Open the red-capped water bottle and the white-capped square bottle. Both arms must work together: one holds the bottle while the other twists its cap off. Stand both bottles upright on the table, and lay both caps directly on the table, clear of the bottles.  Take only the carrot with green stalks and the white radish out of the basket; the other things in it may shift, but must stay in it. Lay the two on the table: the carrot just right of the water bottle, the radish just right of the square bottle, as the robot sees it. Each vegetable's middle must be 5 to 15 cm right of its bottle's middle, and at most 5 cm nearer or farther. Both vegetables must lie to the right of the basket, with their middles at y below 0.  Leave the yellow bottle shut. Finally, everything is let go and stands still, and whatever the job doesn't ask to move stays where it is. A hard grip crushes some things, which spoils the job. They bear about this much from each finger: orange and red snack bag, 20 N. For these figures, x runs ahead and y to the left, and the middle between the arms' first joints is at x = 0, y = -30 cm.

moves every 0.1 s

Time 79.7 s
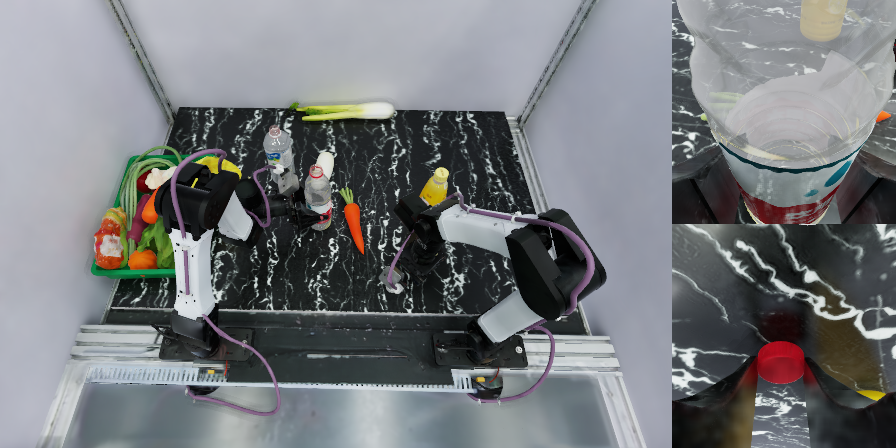C559 R554718351495600500432497573030 L494701384598500520520500402053

R508507499499501494490 L500509505
R508507498499501494490 L500509504
R508507498499501494490 L499506501
R507506498499501495490 L500504500
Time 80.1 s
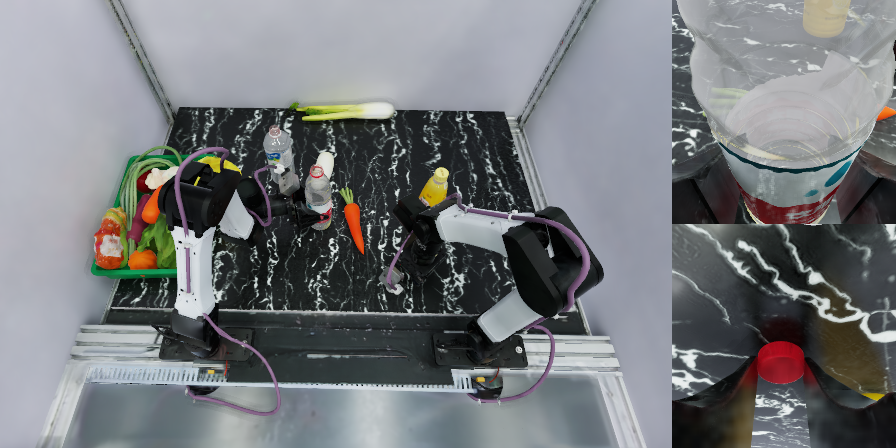C559 R555719351497600500432498574030 L494702385598501520520500402053

R505503499500500497490 L500502500
R503500500
L500502500
L500502499
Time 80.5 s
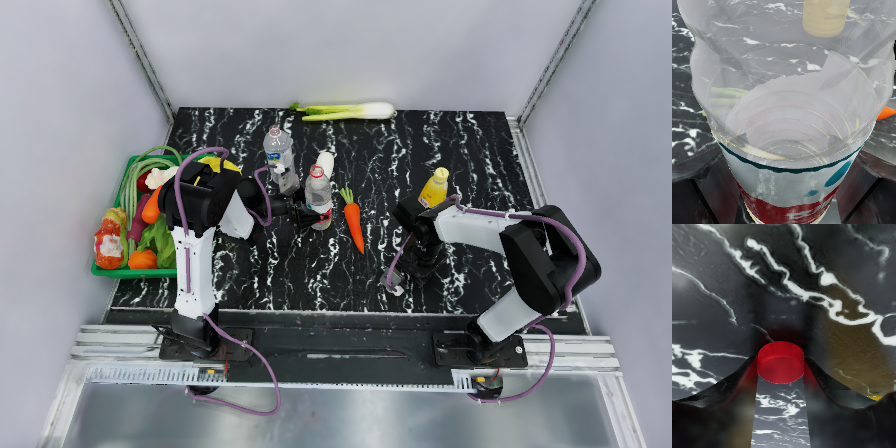C559 R556720351501600499433501574030 L494703385598501520520499402053

hold
hold
hold
hold
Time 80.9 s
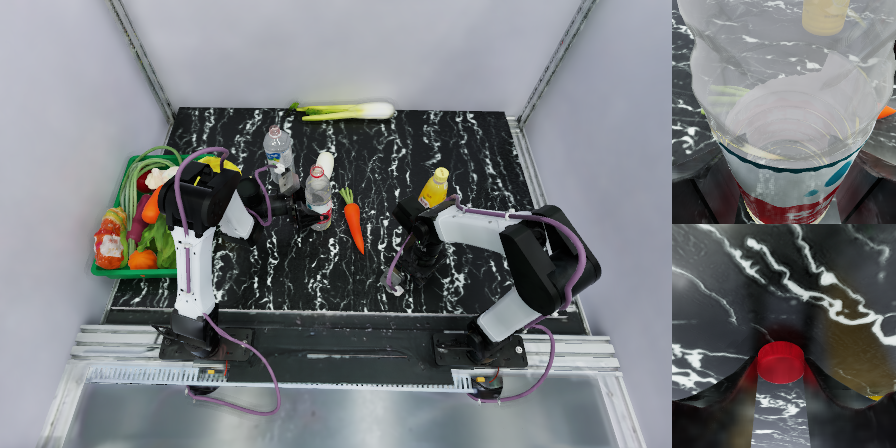C559 R557720351501600499433501574030 L493703385598501520520498402053

hold
R499499500500500500520 L500500500500500500536
R499499500500500500520 L500500500500500500536
R500499500500500500519 L500500500500500499533
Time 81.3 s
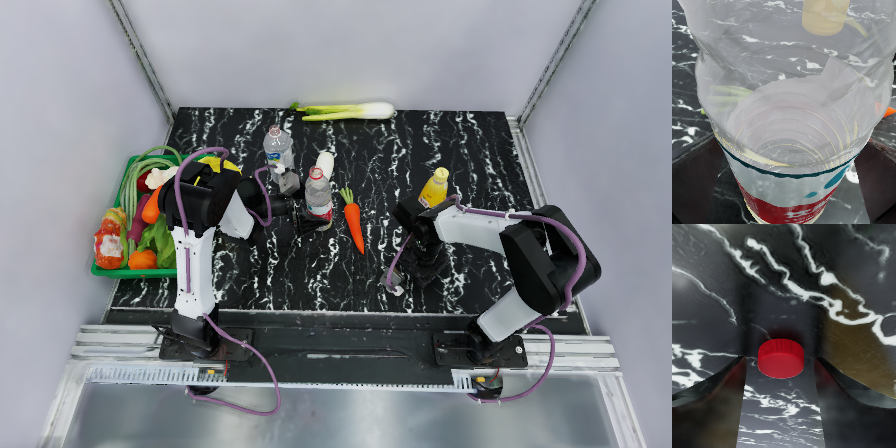C559 R557720351501600499433501574048 L493703385598501520520498402086

hold
hold
hold
L500497500
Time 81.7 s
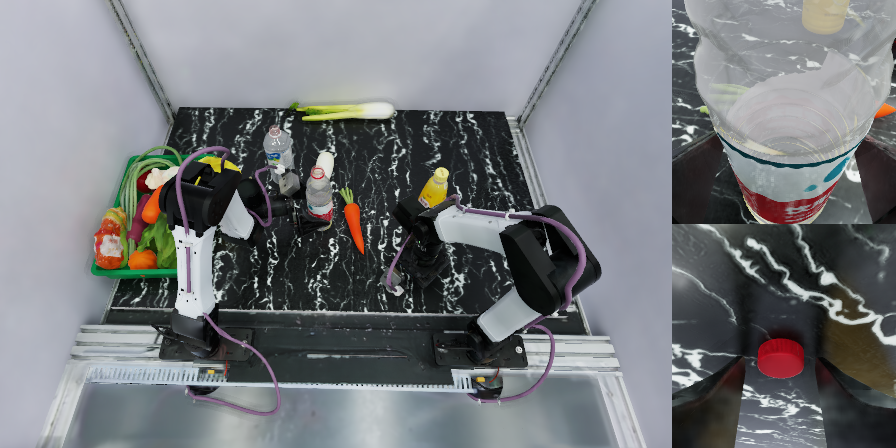C559 R556720351501600499433501574049 L493703385598501520520499402088

R500484500 L489493498
R500470500 L479489495
R499470501 L480490495
R498462503 L478484490500499501500
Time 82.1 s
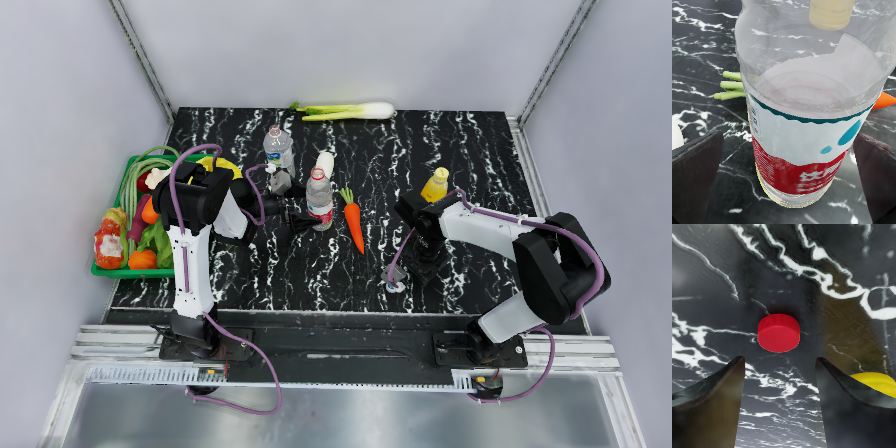C559 R556713352499600501433499574049 L488703387598501522522498402088

R500461499 L480478487501498502500
R502458497497500498500 L477477484501498503500
R502447497 L471471484500496505500
R503439496498500498500 L466470483498495507500
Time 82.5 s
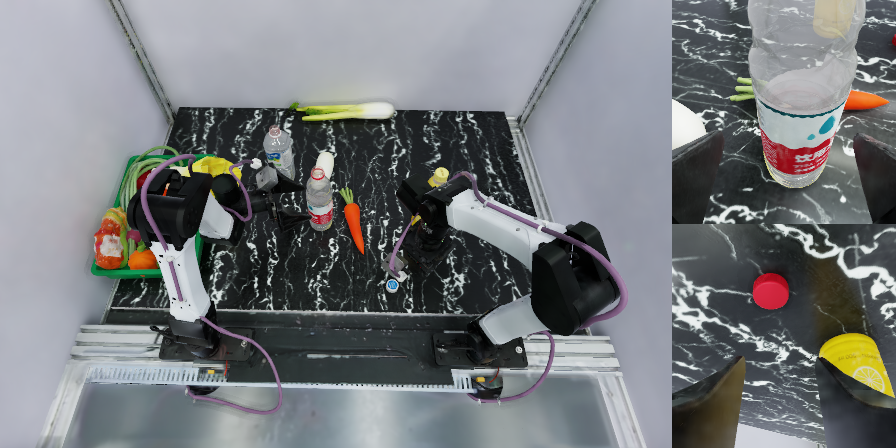C559 R555703353499600502433498574049 L482695385597501525525502403088

R504455494497500498500 L474474482496496506500
R505474492497500498500 L483482484496498505500
R506494490495500497500 L492498485492500503500
R504499493496500497500 L495508486490500503500
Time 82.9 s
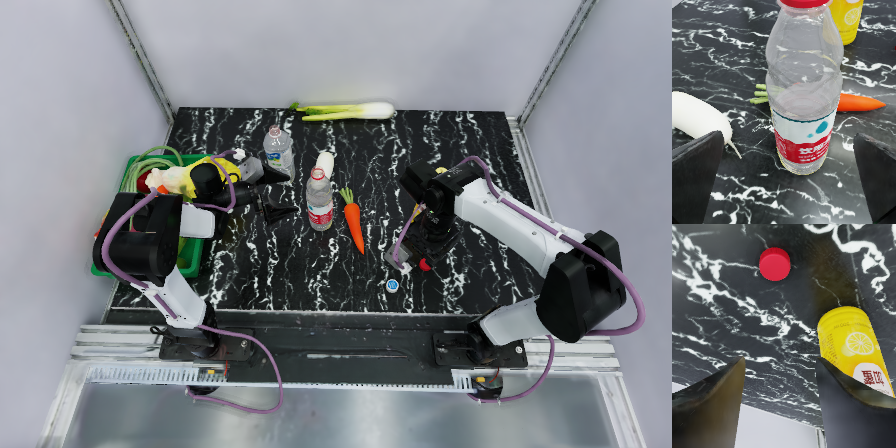C559 R556691352499600501433499574049 L474684383595504530530505405088

R502499497497500498500 L496505487492500502500
L496498489496500502500
L496495490
R499499502 L496495491
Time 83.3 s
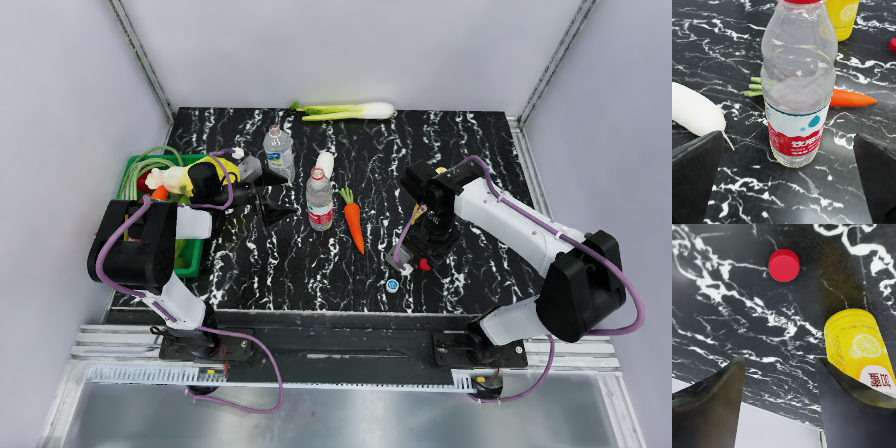C559 R556691351501600499433501574049 L473683382595506530530502405088

R498500503 L496494492498500501500
R499501502 L497495493
L499496494
L500498494
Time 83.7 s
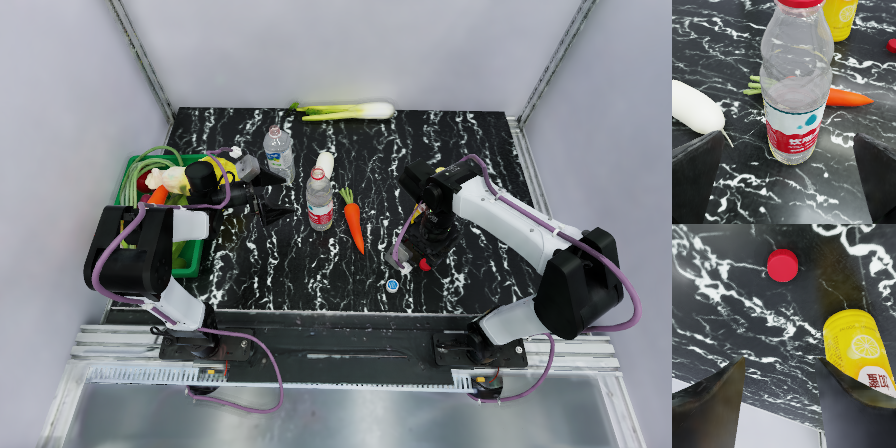C559 R556691351501600499433502574049 L472682381595507531531501405088

L500499495
L500499495
L500498495
L500498496
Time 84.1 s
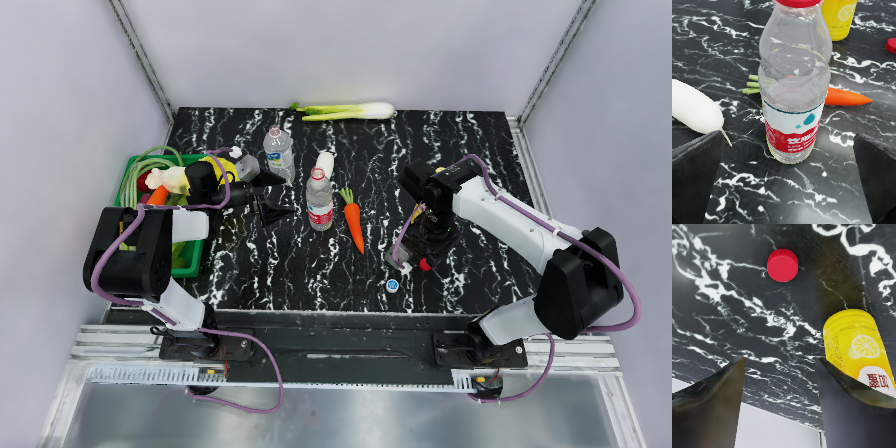C559 R556691351501600499433502574049 L472681380595507531531501405088

L500499496
L500502497
L500503498
L500503499
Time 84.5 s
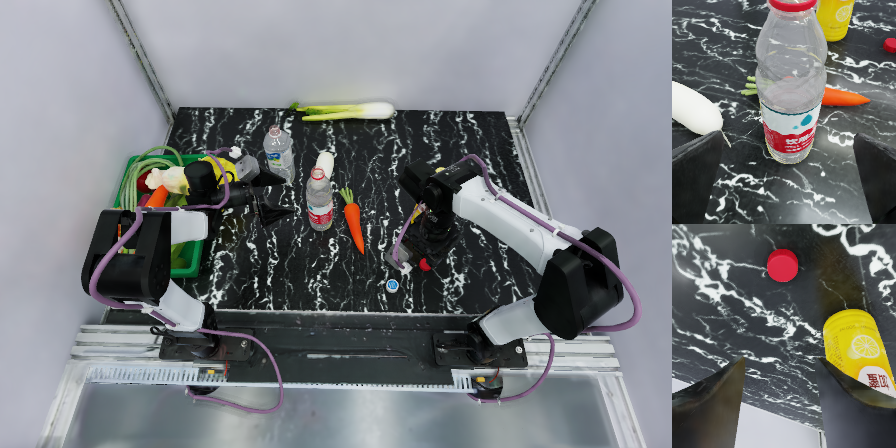C559 R556691351501600499433502574049 L472681380595508530530502405088

L500502499
L500502499
L500502499
L500502499
L500502499
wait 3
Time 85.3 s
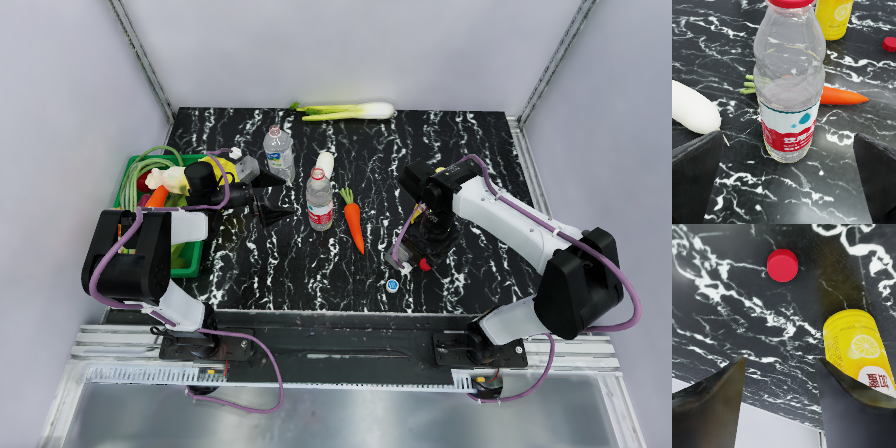C559 R556691351501600499433502574049 L472681379595508530530501405088

hold
hold
hold
hold
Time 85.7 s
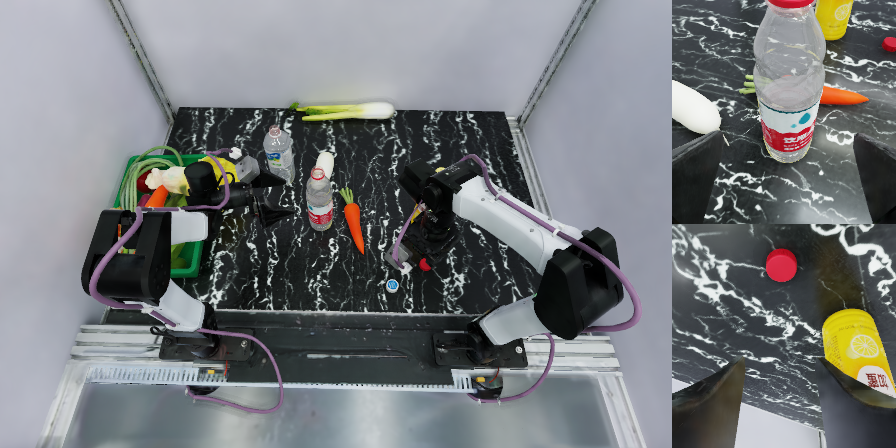C559 R556691351501600499433501574049 L472681379595508530530501405088

hold
hold
hold
hold
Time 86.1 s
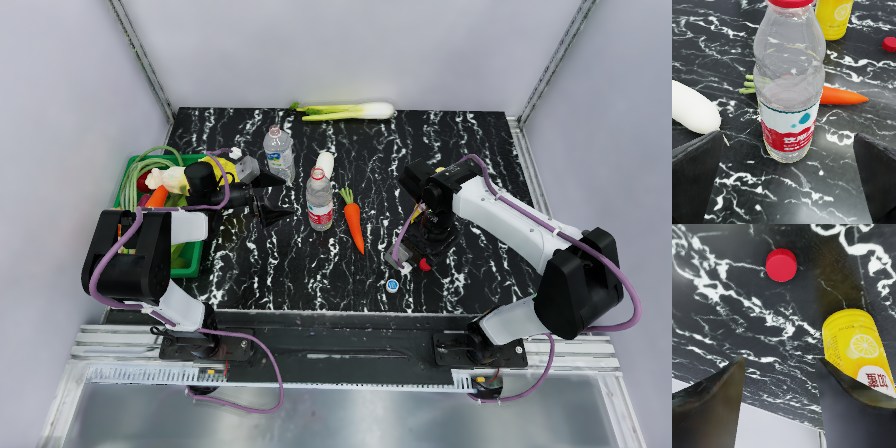C559 R556691351501600499433501574049 L472681379595508530530501405088

hold
hold
hold
hold
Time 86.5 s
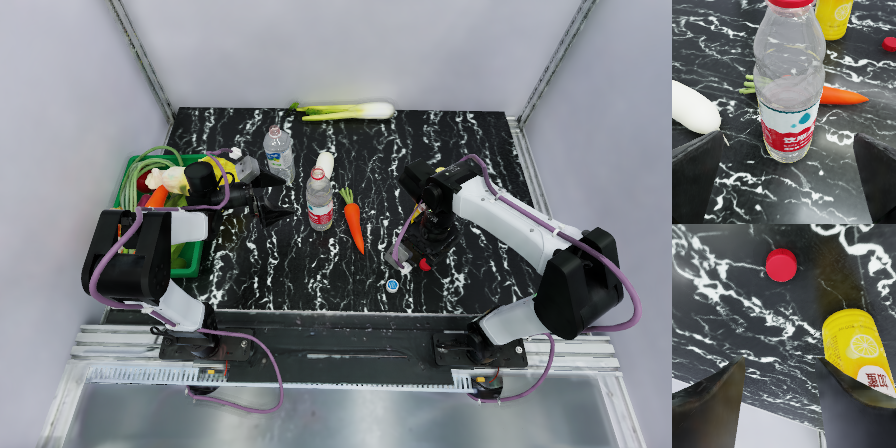C559 R556691351501600499433501574049 L472681379595508530530501405088

done
